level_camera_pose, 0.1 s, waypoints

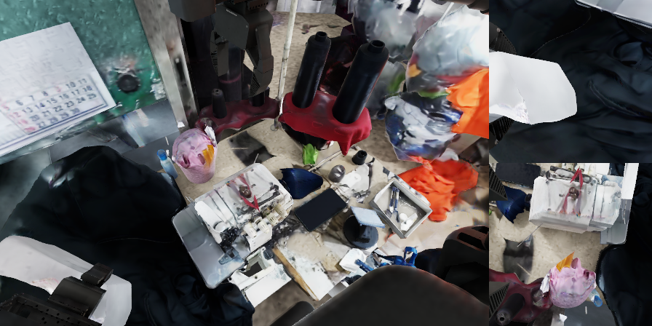R -14 312 391, -9 99 -9, -69 0 72, 85. L -272 476 40, -33 90 29, -41 14 -90, 56. Camera 699, 0 83 55, 100 0 0
R497578348491599491431500572085 L432619260467590529459514410056

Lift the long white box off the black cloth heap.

R496578348490599490431500572085 L432618260467590529460514410017
